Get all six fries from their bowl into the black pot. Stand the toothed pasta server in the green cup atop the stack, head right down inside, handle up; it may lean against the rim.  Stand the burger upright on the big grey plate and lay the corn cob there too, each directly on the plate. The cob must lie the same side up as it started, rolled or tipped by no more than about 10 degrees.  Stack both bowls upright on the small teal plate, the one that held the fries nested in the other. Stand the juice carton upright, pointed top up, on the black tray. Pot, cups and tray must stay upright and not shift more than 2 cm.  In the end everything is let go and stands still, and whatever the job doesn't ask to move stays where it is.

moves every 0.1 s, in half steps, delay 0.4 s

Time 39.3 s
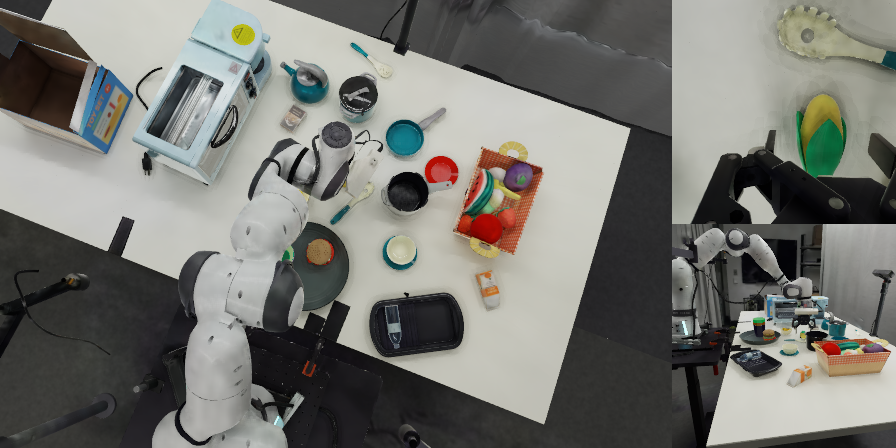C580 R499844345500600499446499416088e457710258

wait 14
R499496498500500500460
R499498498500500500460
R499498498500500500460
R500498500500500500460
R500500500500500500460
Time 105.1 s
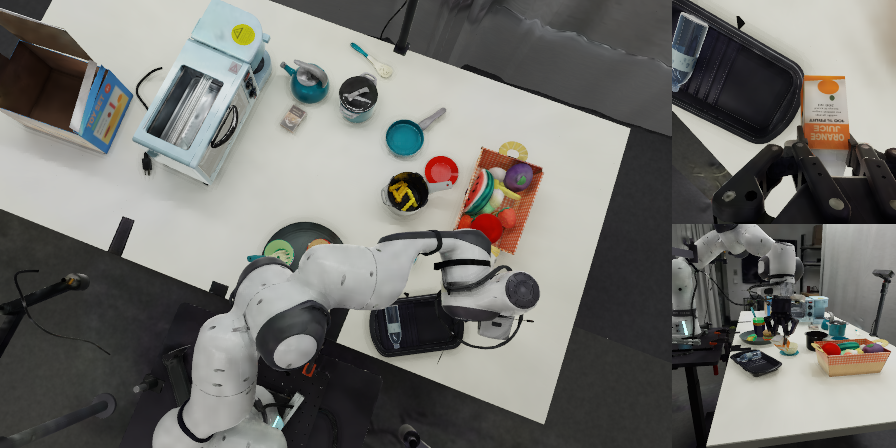C580 R585814252505599490581502559035e471705251

R477534465438456423490
R498540478447460426490
R513544487456464433490
R528540500471474450490
R537534511484482465490
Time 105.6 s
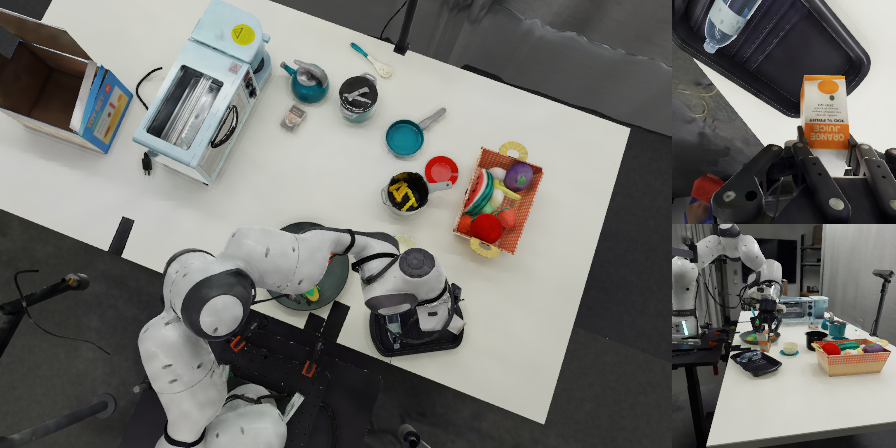C580 R568817243539585465565502576035e440710259

R539524523493488476490
R538518533501492486490
R532512542506492490490
R528512544507492491490
R524512541506492494490
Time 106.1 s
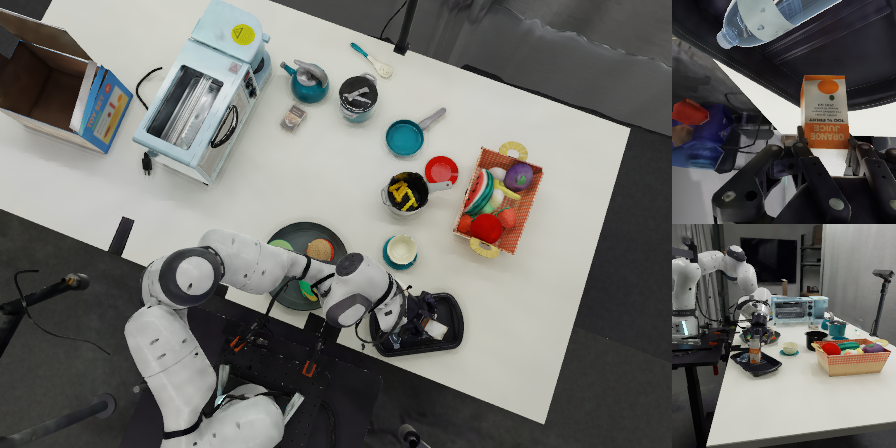C580 R564827236566560455553505585035e422734264

R523512540506494494490
R524512537506494494490
R524512537506494494490
R522512529504494495490
R517508518
